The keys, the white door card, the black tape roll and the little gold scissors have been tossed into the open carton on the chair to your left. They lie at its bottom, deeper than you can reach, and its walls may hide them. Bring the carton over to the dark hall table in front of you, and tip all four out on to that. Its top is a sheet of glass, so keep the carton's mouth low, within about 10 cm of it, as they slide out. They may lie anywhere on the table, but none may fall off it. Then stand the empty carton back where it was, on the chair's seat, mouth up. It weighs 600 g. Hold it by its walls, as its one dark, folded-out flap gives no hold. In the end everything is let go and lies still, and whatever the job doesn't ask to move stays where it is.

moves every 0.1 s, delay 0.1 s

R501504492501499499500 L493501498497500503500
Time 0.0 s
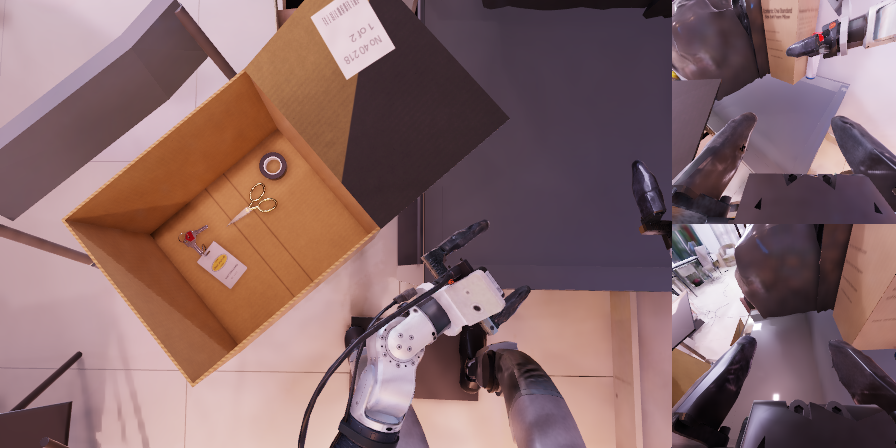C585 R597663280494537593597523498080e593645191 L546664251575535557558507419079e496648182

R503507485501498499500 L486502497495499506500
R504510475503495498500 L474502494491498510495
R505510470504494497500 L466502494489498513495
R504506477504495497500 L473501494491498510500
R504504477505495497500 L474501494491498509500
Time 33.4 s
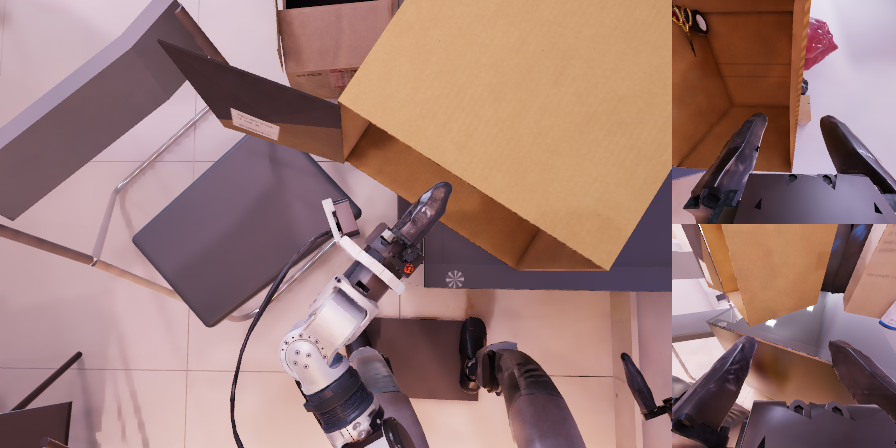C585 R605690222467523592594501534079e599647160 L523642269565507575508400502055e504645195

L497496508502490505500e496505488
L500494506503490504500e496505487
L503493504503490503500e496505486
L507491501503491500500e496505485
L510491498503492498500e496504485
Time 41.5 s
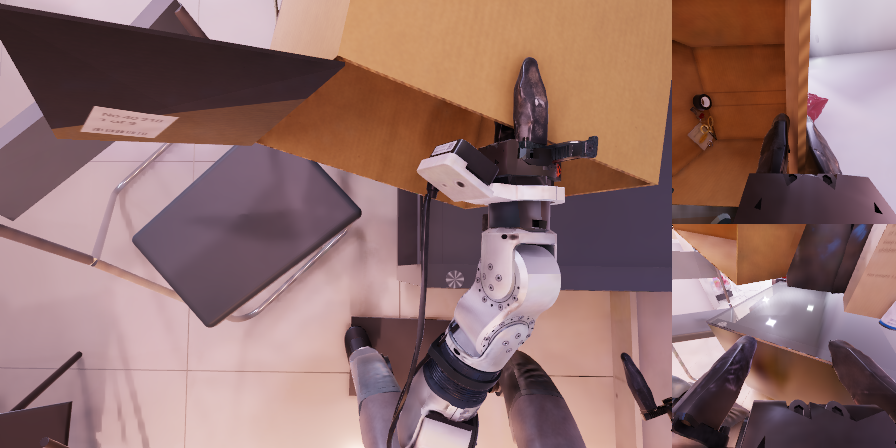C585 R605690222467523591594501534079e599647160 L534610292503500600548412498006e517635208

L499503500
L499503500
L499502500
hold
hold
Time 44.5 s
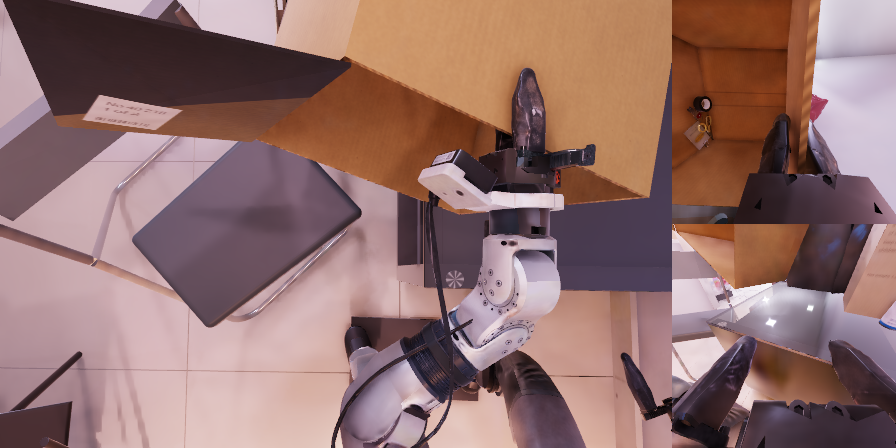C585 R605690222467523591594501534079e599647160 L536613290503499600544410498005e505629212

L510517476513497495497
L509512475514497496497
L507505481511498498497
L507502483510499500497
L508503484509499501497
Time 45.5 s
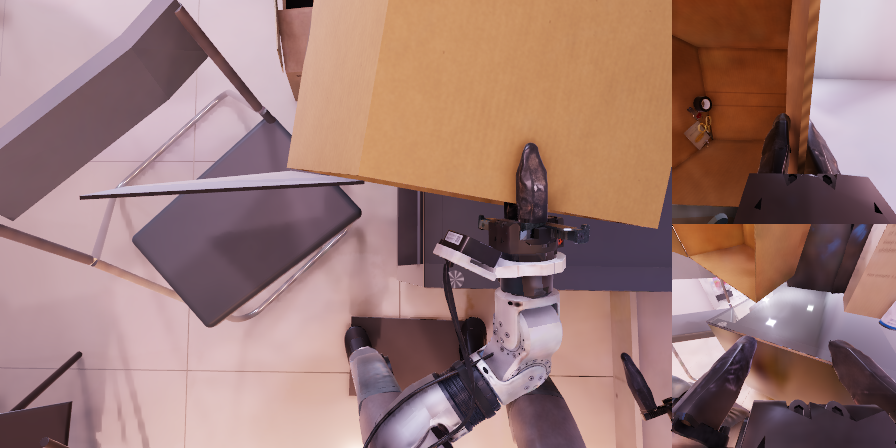C585 R605690222467523591594501534079e599647160 L539622277495478597534408481005e513641202

L509502488505501502497
L510503488505502501497
L509503488505502501497
L508501491504502502497
L508501494502502502497
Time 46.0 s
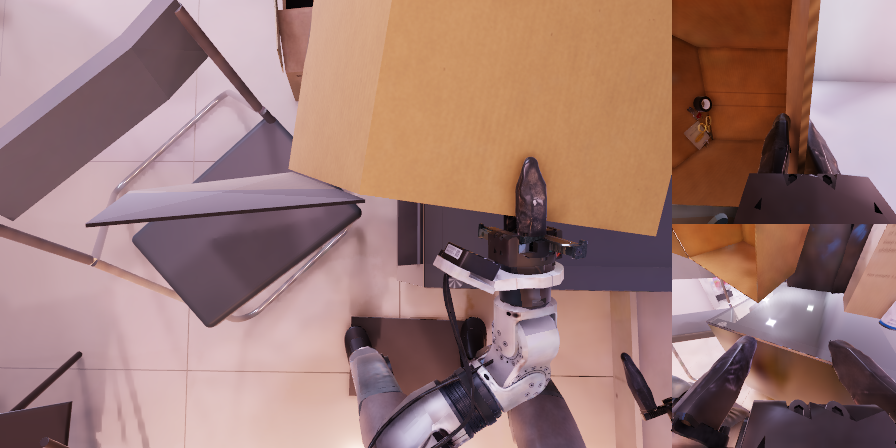C585 R605690222467523591594501534079e599647160 L539623274494473596534409477005e513643200

L508500495502502502497
L509501495502502502497
L509501495
L508501495
L507500497
L504499498
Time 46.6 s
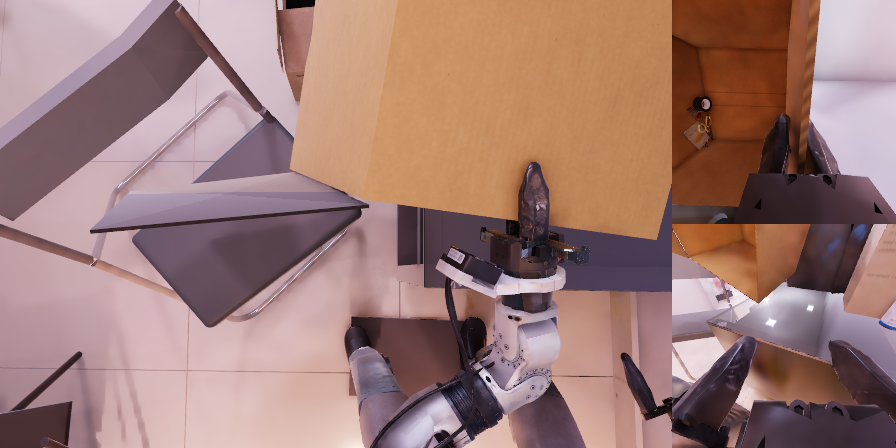C585 R605690222467523591594501534079e599647160 L540623273495472596534409475005e514643200

L503500499
hold
hold
hold
hold
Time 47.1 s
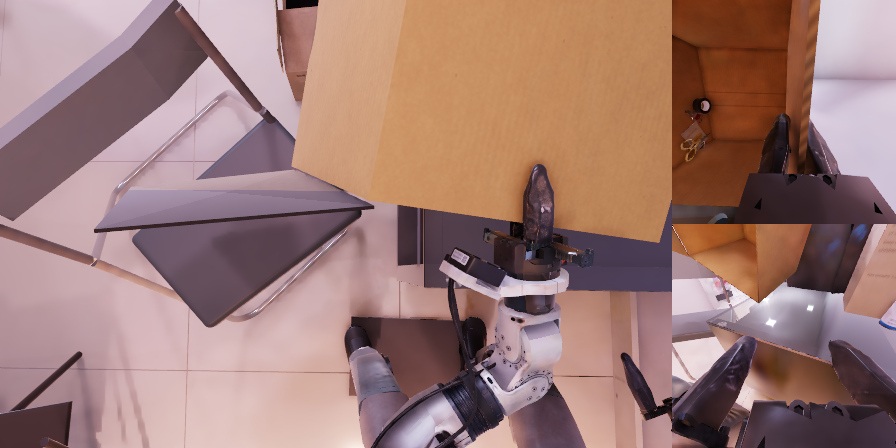C585 R605690222467523591594501534079e599647160 L541623273496471596535410474005e514643200

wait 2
L501502499
L504504497502501501497
L506507495503503502497
L507509494504503502497
L505509494503503501497
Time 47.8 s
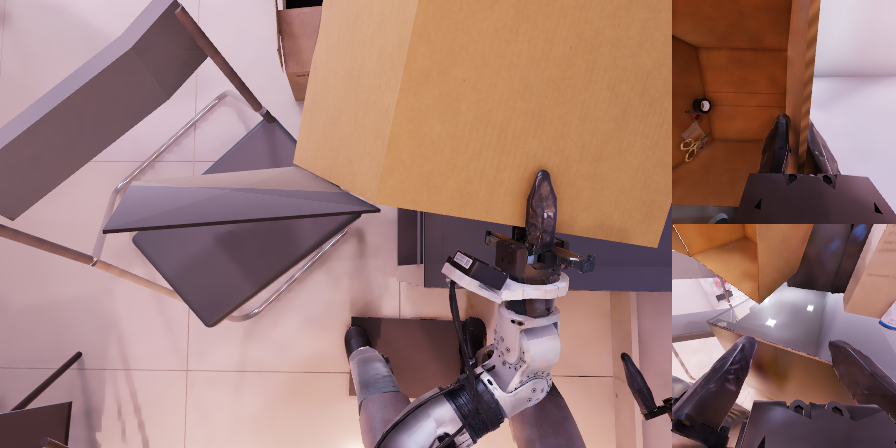C585 R605690222467523591594501534079e599647160 L543624271499468595536411471005e514644198

L502510494502502500497
L499508494502501499497
L497506494
L496503495502499497497
L494501495502499497497
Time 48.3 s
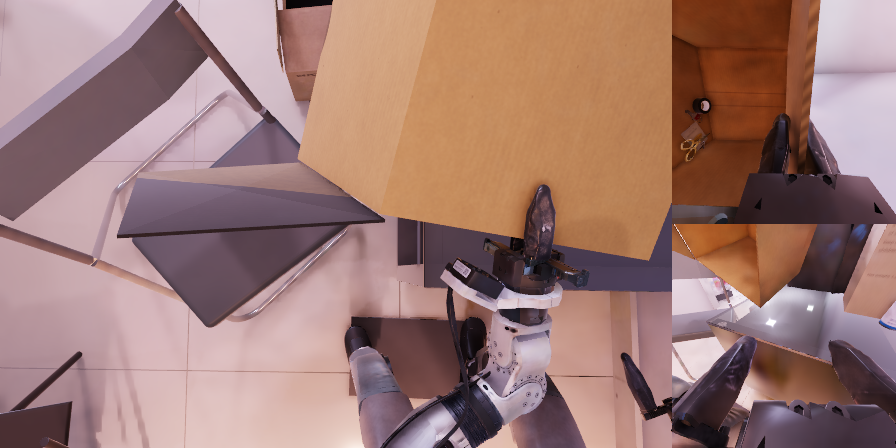C585 R605690222467523591594501534079e599647160 L544628269502465594536413466005e514645196

L493501496501499496497
L491501496501499496497
L492501496501499496497
L493500496502499497497
L494500496502499497497
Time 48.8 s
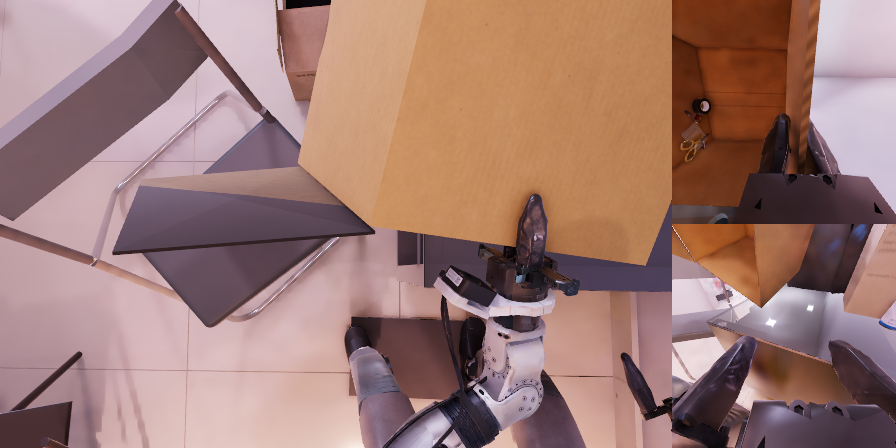C585 R605690222467523591594501534079e599647160 L542628267501462593533413464005e514646194

L495500496
L495500495502500498497
L496500495
L497500495502501498497
L498500495
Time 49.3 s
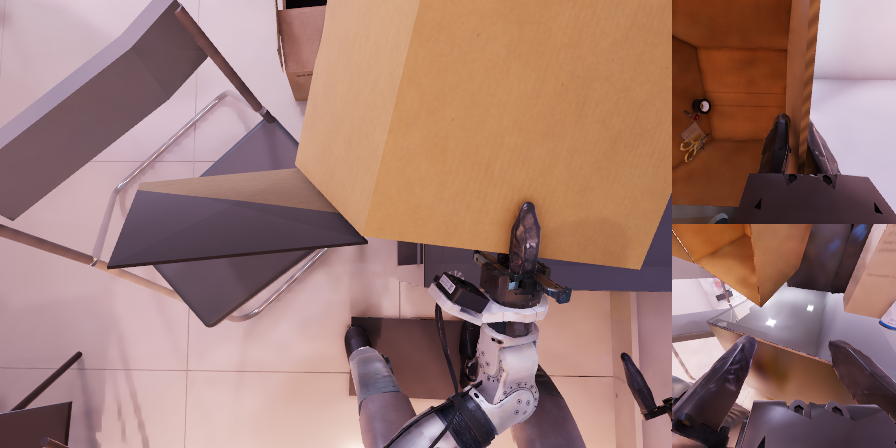C585 R605690222467523591594501534079e599647160 L540629265500460592532413462005e513647192

L498500494502501498497
L498501494
L498501494502500498497
L498501494502500498497
L498501494
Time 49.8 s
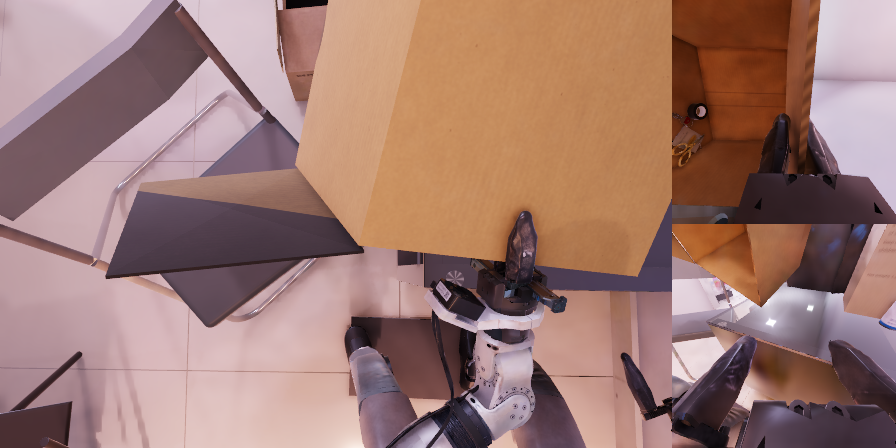C585 R605690222467523591594501534079e599647160 L540629263500457590531414459005e513648190

L498502495502501499497
L499502495
L499502494501501498497
L499502495501501498497
L498503495
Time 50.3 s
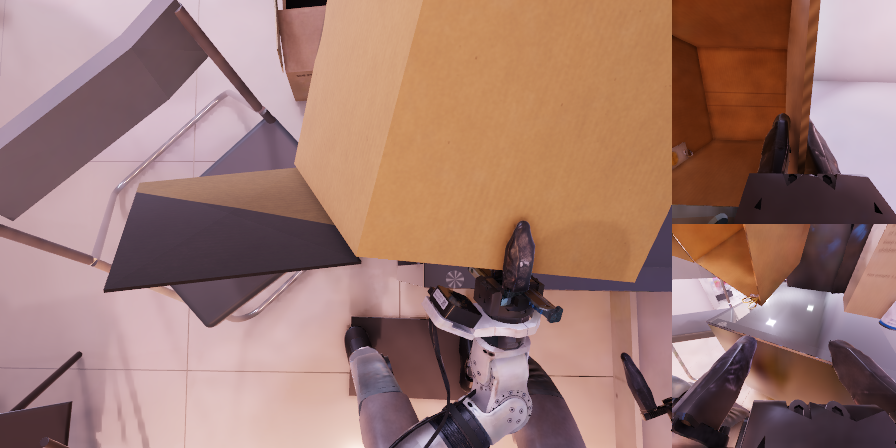C585 R605690222467523591594501534079e599647160 L539629260501453588531416455005e512649189

L498503495501501498497
L498505495
L498507496499501498497
L498507496
L498506496499501498497
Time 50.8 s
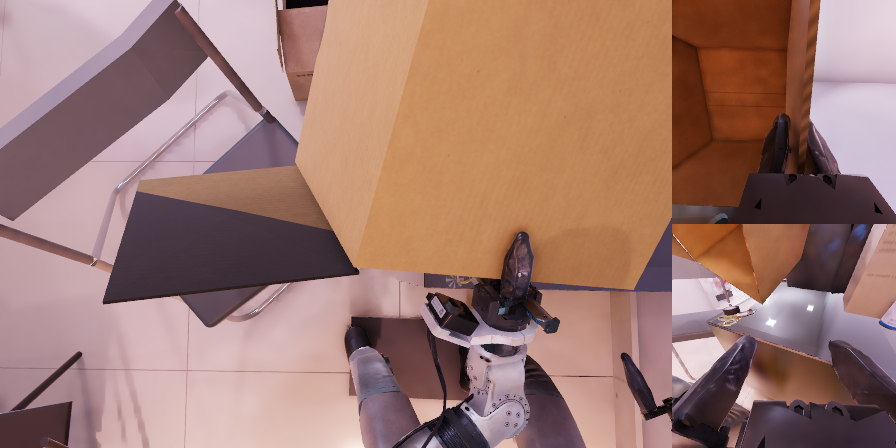C585 R605690222467523591594501534079e599647160 L539629258502450586530418452005e512649187

L499506495500501498497
L498506495
L498506496499501498497
L497506497
L496506497498500498497
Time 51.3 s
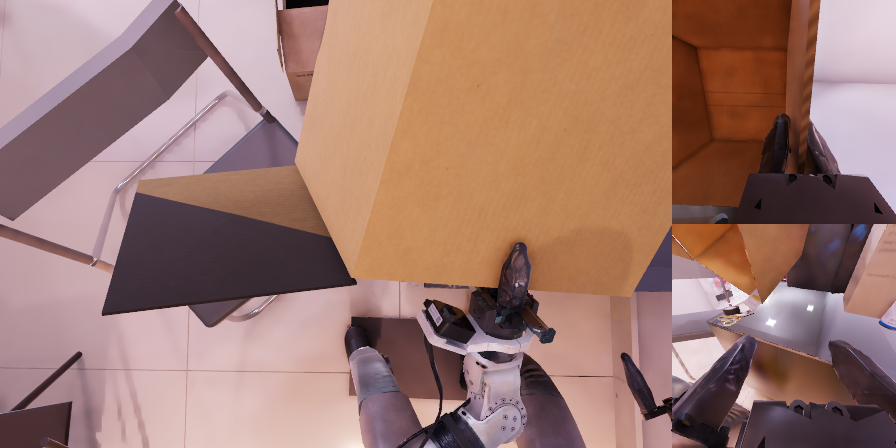C585 R605690222467523591594501534079e599647160 L538629255502447585529419448005e511650186

L497505499
L498505500498500498497
L498505501497500498497
L498505501497500498497
L498506502497500498497
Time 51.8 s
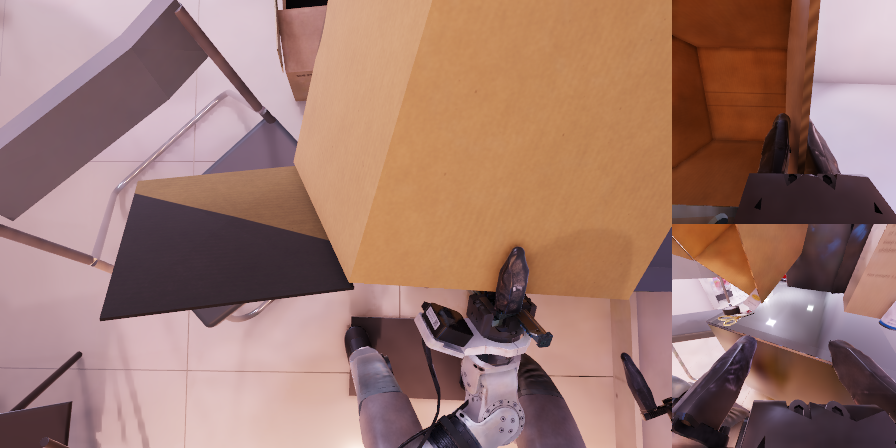C585 R605690222467523591594501534079e599647160 L538629254502446584529420447005e511650185

L498505502497500498497
L499505501497500498497
L500503501
hold
hold
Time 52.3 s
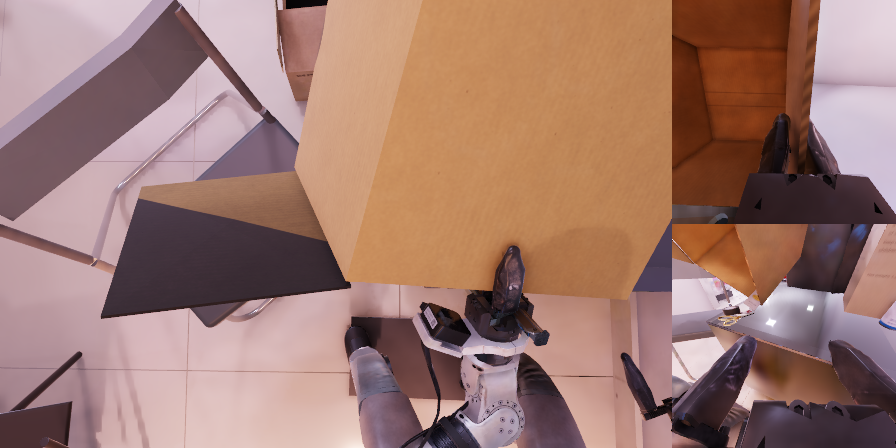C585 R605690222467523591594501534079e599647160 L537630255501448585528418450005e511650184

hold
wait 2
L497499498
L495499497501499499497
L495498497502500498496
L496497497502501498497
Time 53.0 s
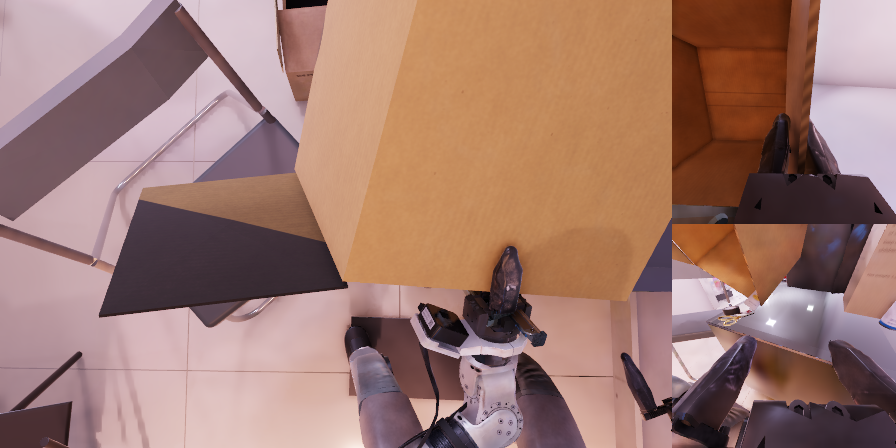C585 R605690222467523591594501534079e599647160 L537630254500448586527418450005e511650184

L500498503504504499497
L506499508506506501497
L507502511506507502497
L506503511506506503497
L502502509505505502497e508500502
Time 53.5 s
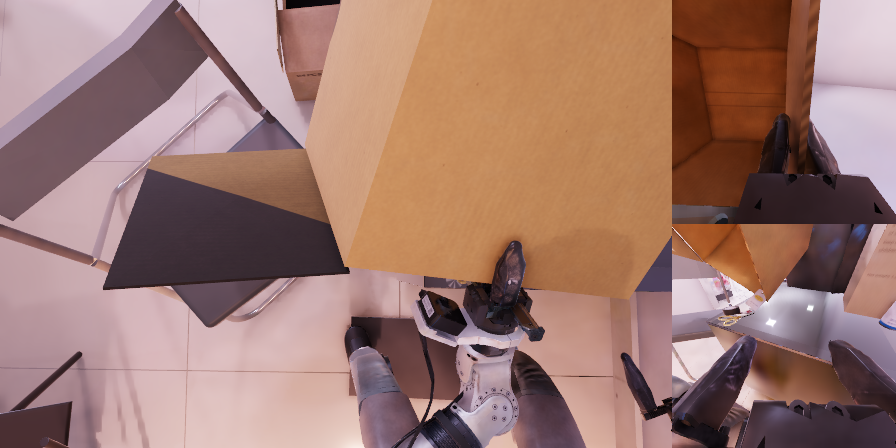C585 R605690222467523591594501534079e599647160 L538629256506442581522421442005e511650186

L501501506505504501497e509500500
L502495502506503500497
L504491499506503500497
L503489498506503499497
L502489498505502499497
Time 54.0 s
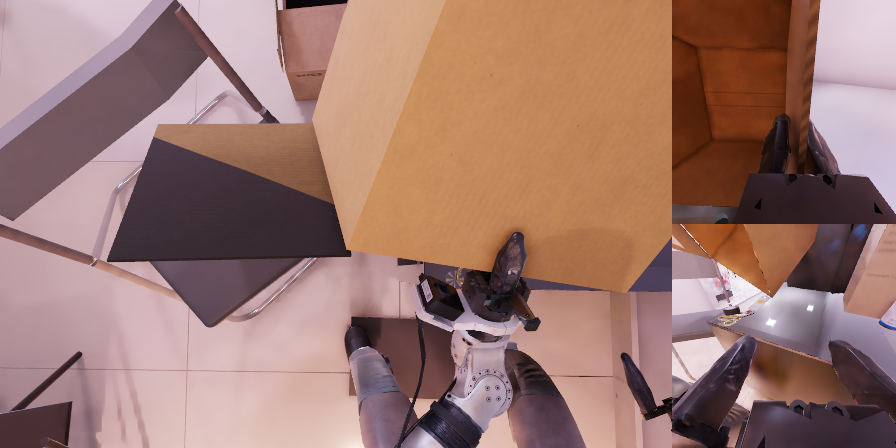C585 R605690222467523591594501534079e599647160 L539629258509437577519425437005e513649187

L501491498504502498497e504500498
L501494499e504501498
L501496499
L501498499
L502499500
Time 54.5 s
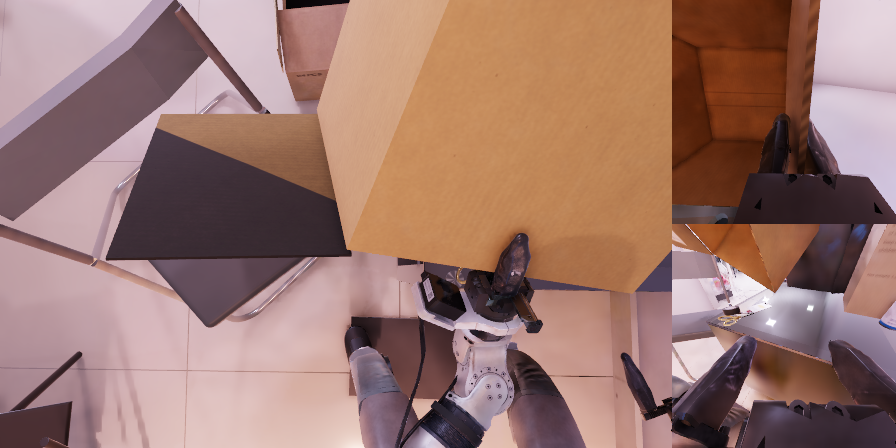C585 R605690222467523591594501534079e599647160 L539627258509434575517427434005e514649186

L501499500
hold
hold
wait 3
L501499500500502501497
L502499500501504501497
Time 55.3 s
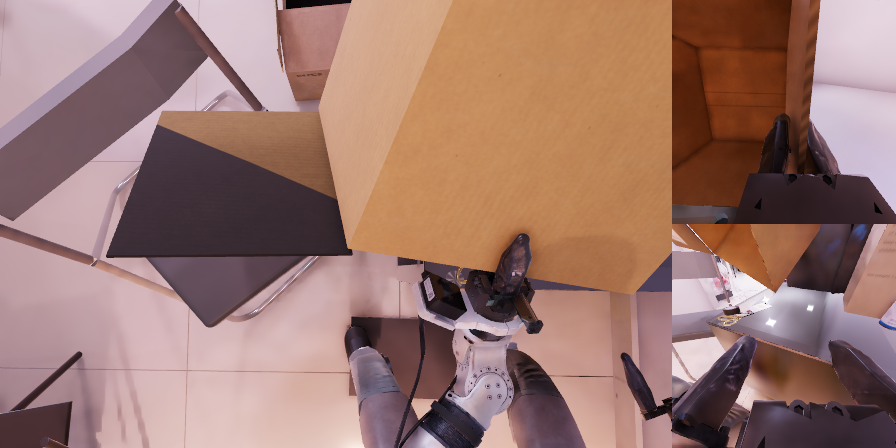C585 R605690222467523591594501534079e599647160 L539626258510434574516427433005e514649187

L505496500503509503497
L507494499504514503497
L505491500504518504497
L501490501504520503497
L486488507502519501497e478495505
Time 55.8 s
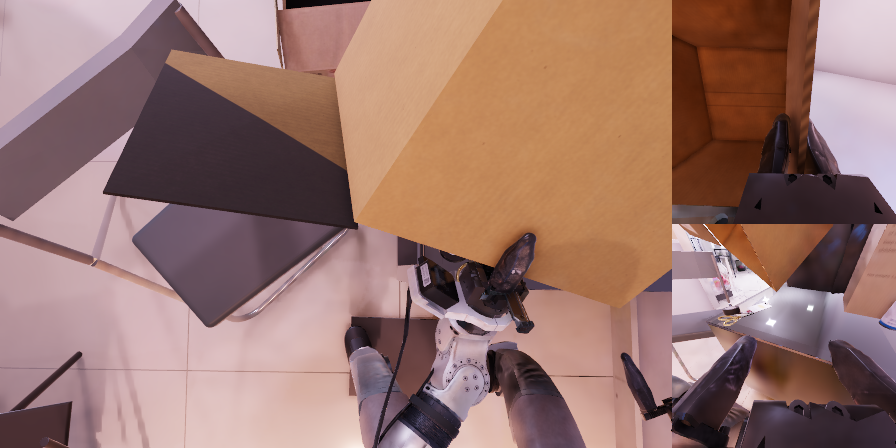C585 R605690222467523591594501534079e599647160 L541625257527431567509432427005e508648188

L472486512500517498497e477493506
L471488511499510497497
L464489511499505496497
L458489513497502494497
L452489514497502495497
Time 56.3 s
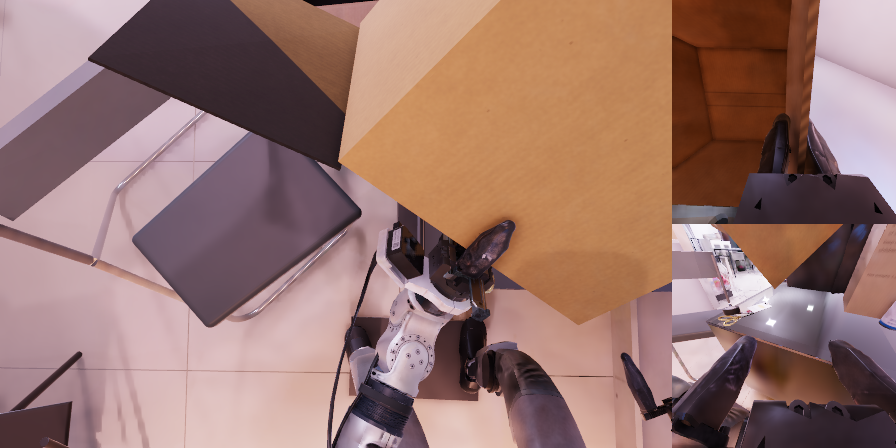C585 R605690222467523591594501534079e599647160 L534621260544432558494433426005e498645191

L449490514496500496497e484492502
L448490512495500497496e485492501
L448489510495500499496
L447491509493499501497
L446490508492498501497
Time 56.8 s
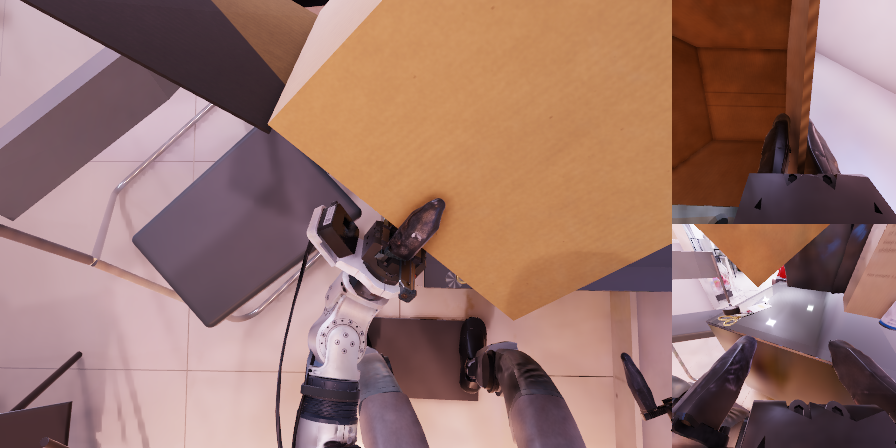C585 R605690222467523591594501534079e599647160 L518619265550438560493428431005e490640193

L445487506493497501497
L445484503493496502497e482482500
L444483501492496503497e483482499
L450483499494496502497
L450484497492494505497
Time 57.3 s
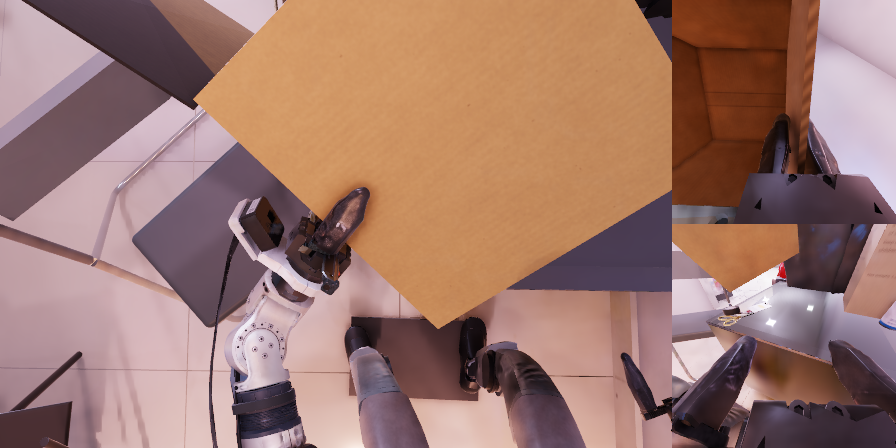C585 R605690222467523591594501534079e599647160 L501619267558454567502418443005e481632193

L449484495490493505497
L450483492489493507497
L452483491490492506497
L458484489491492507497e489478494
L463485489491492507497e491479495
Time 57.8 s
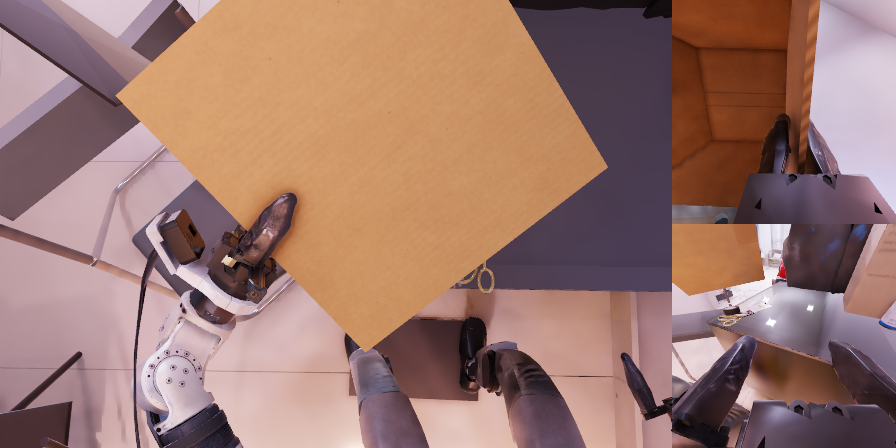C585 R605690222467523591594501534079e599647160 L484619265561481577521410461005e473621191

L466486488490492508497
L467485488491492510497
L472486488493493510497
L478489489493495510497
L484493489493497511497
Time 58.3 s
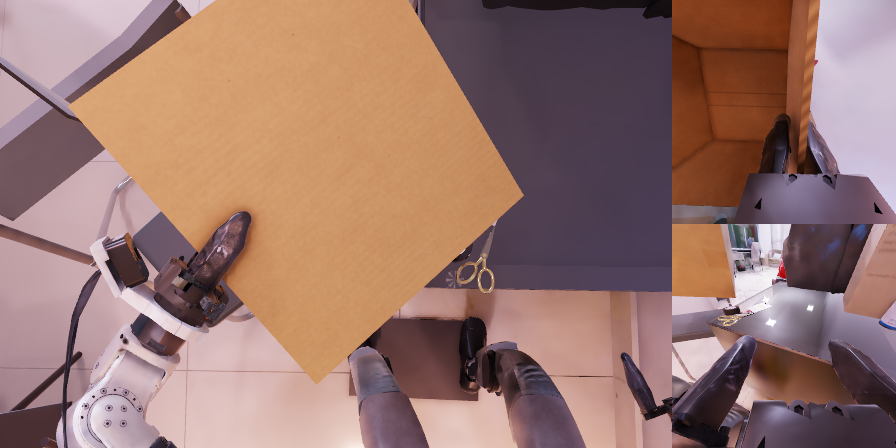C585 R605690222467523591594501534079e599647160 L474620260558509581541411481004e469612189

L486496490492497512497
L490498491493499514497
L494498493494500514497
L496500494495502515497
L497502495496503515497
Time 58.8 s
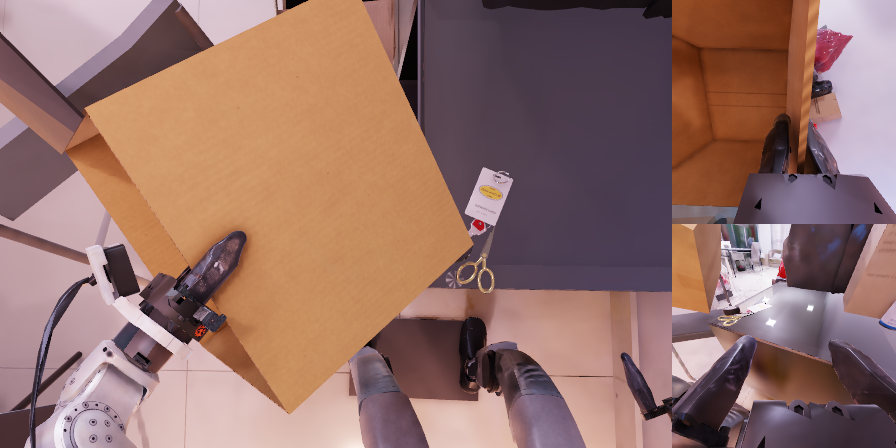C585 R605690222467523591594501534079e599647160 L472624255557535575559420492004e468607188

L497505496496503516497
L497507497496503516497
L497506498498504517497
L495506498499505517497
L494507498499505518497
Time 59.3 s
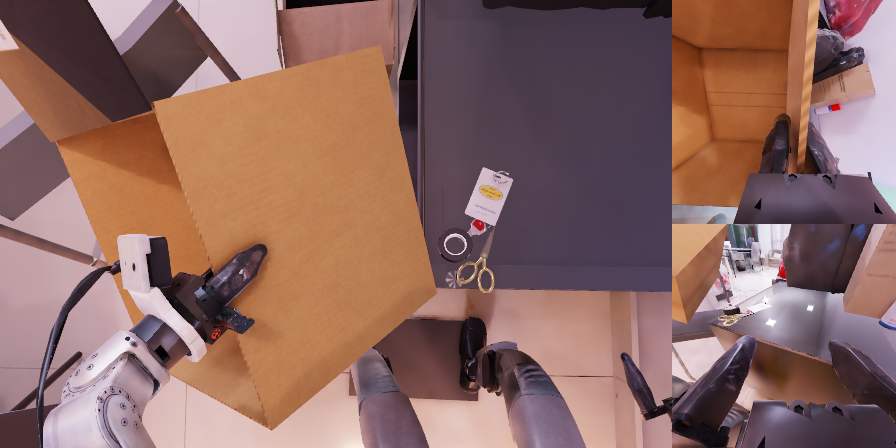C585 R605690222467523591594501534079e599647160 L476631252556555562575435491004e468605188

L493508499500505518497
L492509499500505518497
L492510499500505518497
L491511499501506518497
L490512500501506518497
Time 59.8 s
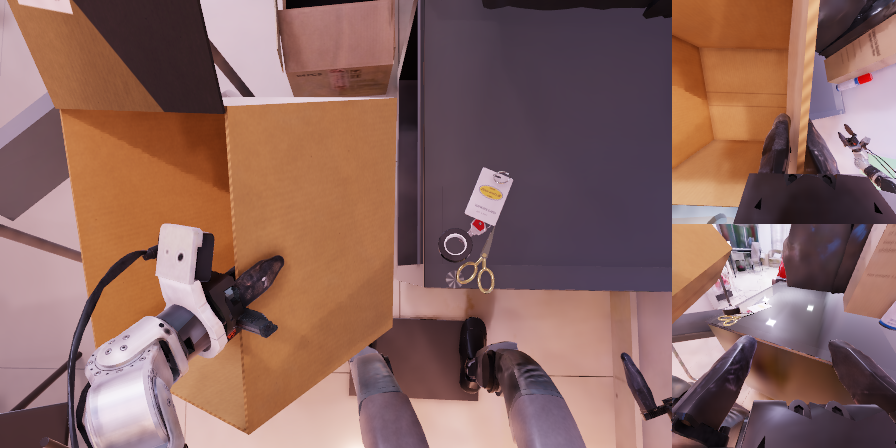C585 R605690222467523591594501534079e599647160 L478639249551571549586452480004e469604189

L488514500501506519497
L487516499501506519497
L488517499501507518497
L488518499501508518497
L487520499501508518497
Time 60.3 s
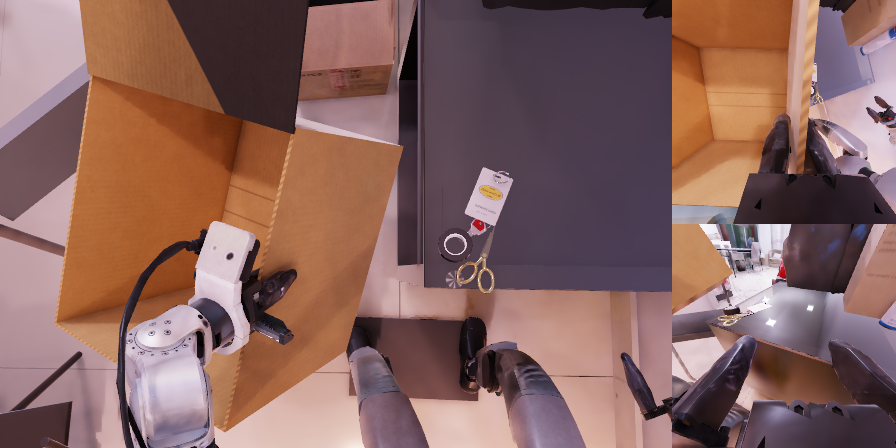C585 R605690222467523591594501534079e599647160 L480649246543582536588470463004e469606189

L485522498501508518497
L484524498502508518497
L484524497502508518497
L483525497502509518497
L483524497503509517497
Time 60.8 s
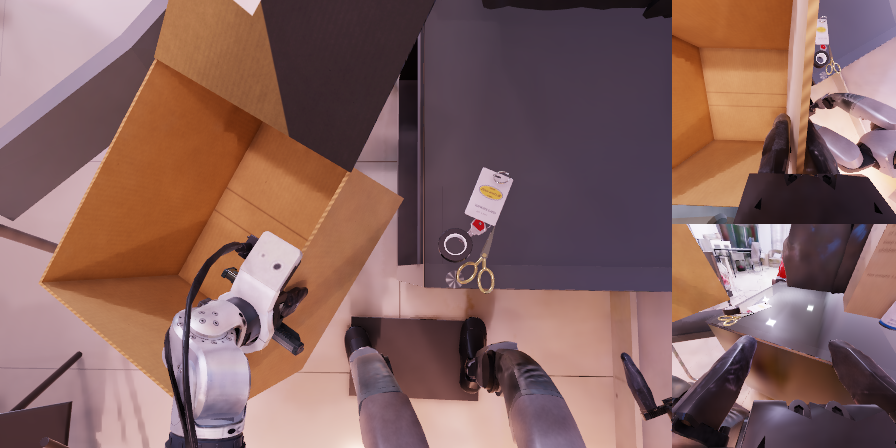C585 R605690222467523591594501534079e599647160 L481661240534591523581483444004e469608189

L483525496503510517497
L483524495503509516497
L482515501504504513497
L481512504505502511497
L480511506506501510497
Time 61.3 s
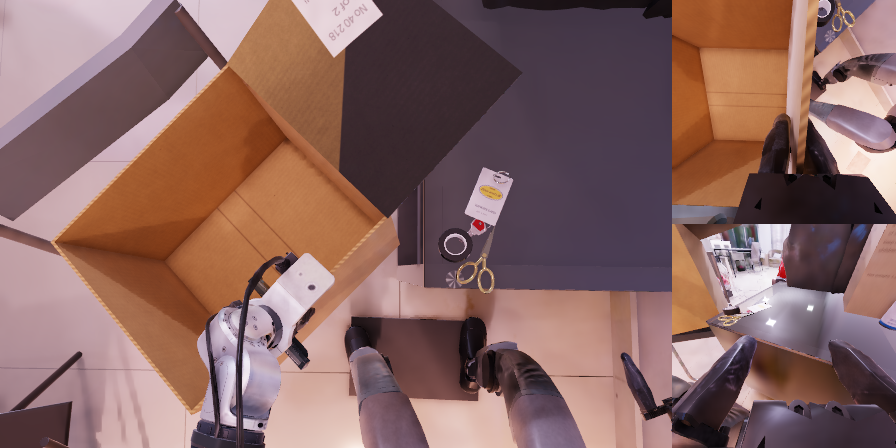C585 R605690222467523591594501534079e599647160 L482673234526596512569490428004e469612189

L480511505506501510497
L480510505506499509497
L479507507506498509497
L478505510507497508497
L478504512507495507497
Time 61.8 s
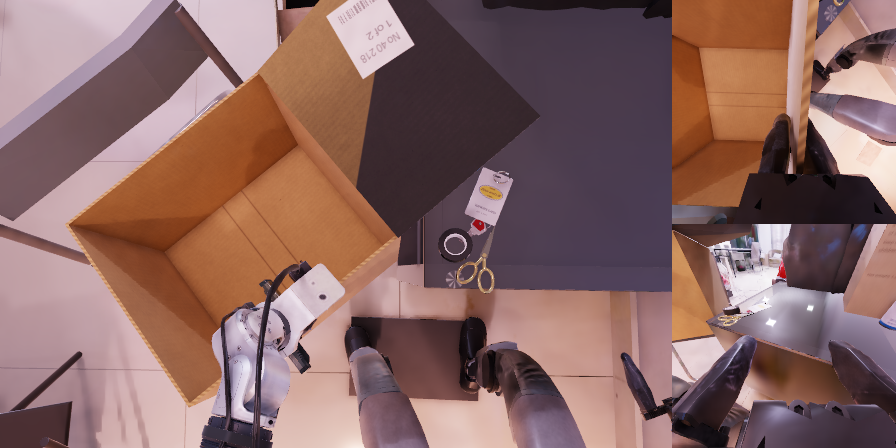C585 R605690222467523591594501534079e599647160 L482679232522597509562493422004e470614189

L478504512507494506497
L477504511507494507497
L476504511507494507497
L477501512507493507497
L478498512507493506497
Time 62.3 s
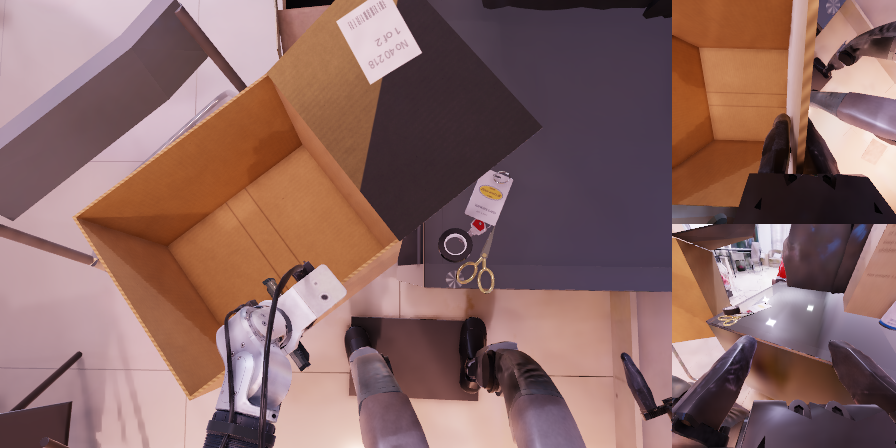C585 R605690222467523591594501534079e599647160 L482682232522597508560493420004e470616189

L479496511506493506497
L479496512507493506497
L479496512507493506497
L479496512507493506497
L482496511506494505497
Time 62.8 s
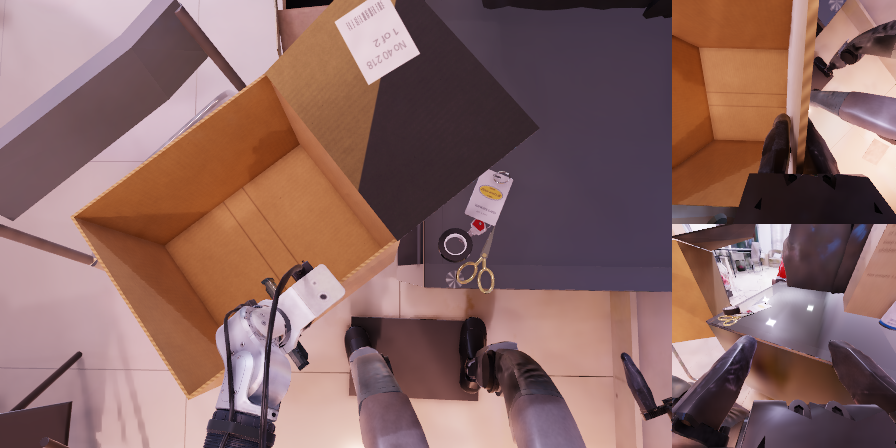C585 R605690222467523591594501534079e599647160 L481683232520597510560495421004e470616189

L488496507504495504497
L495498503502498501497
hold
hold
hold
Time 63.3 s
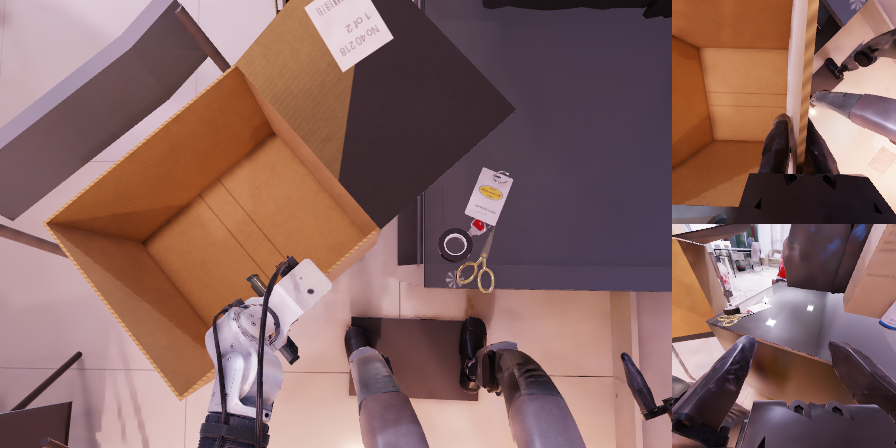C585 R605690222467523591594501534079e599647160 L477682235516598515564501424004e470616189

hold
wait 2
L500509502502500501497
L500516504503500502497
L500515504503501502497
L498513503502501502497
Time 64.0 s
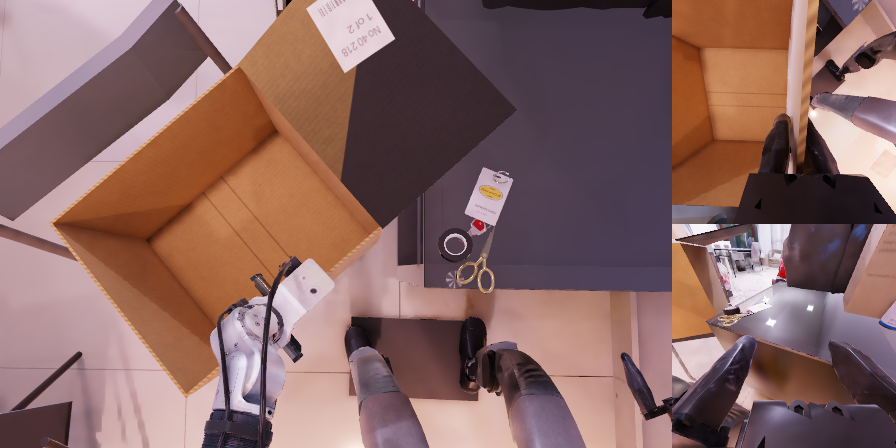C585 R605690222467523591594501534079e599647160 L478685235517597517565502424004e471618189

L497513501
L499514499
L498513498
L499511499
L499509500
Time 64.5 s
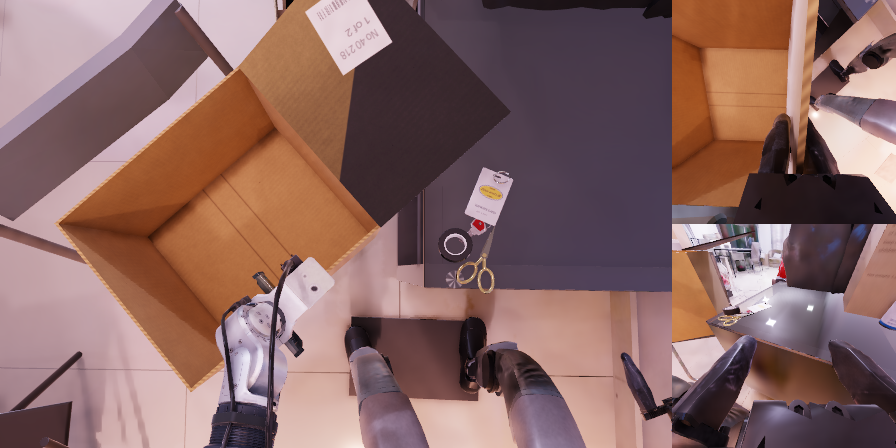C585 R605690222467523591594501534079e599647160 L477690236516597518565504424004e472621190

L499508500
L499509499
L500508500
L500505500
L500503500
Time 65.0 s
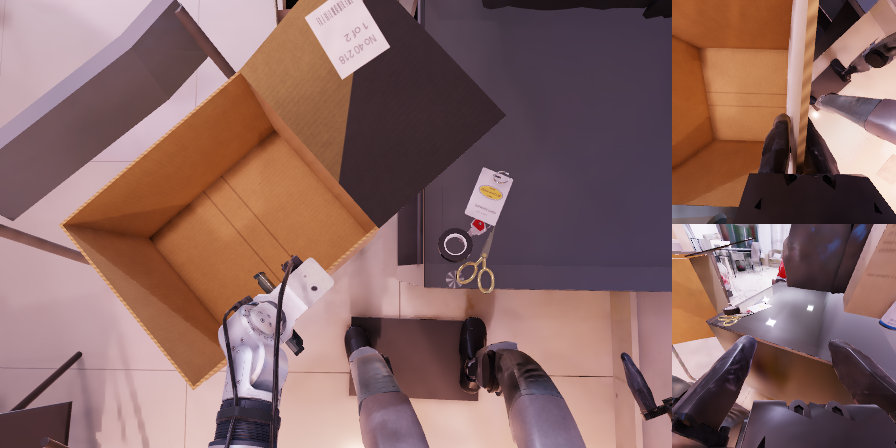C585 R605690222467523591594501534079e599647160 L477693236515597518565504424004e473623190

L501502500
L502502499
L502502499
L502502499
L502502499
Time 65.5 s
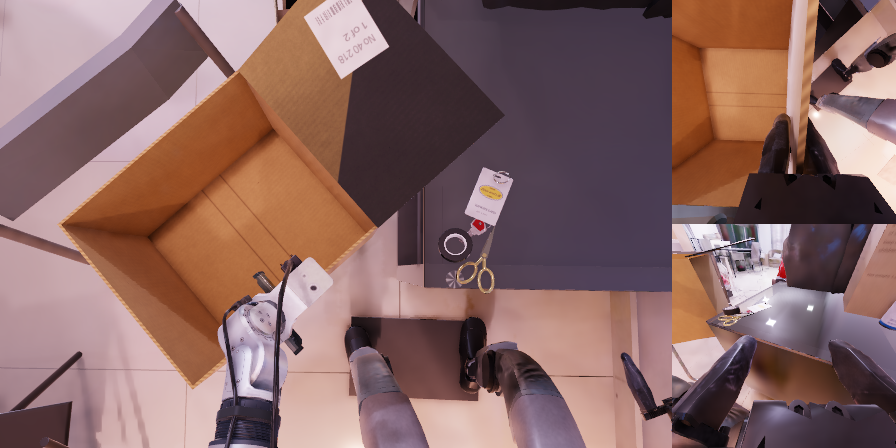C585 R605690222467523591594501534079e599647160 L476693236515597519565505424004e473623191

L502501499
L502501499
L502501499
L501501499500500500540
L501501499500500500540
